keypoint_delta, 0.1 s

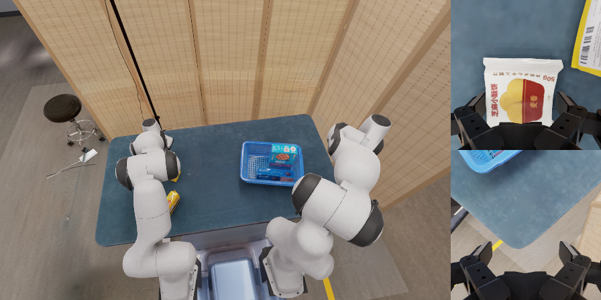R 547 987 553, 0 100 0, 60 0 80, 85. L -414 1238 770, -1 100 0, -22 0 -97, 85. Camera 1261, -2 84 55, 100 2 0

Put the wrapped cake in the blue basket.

R500500501503500503498500495 L500508501501501502502499502
